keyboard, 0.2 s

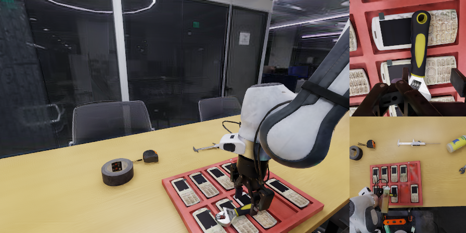R 208 398 391, 1 100 -1, 30 -1 -95, 59. Camera 473, 0 31 95, 100 0 0

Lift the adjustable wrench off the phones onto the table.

-
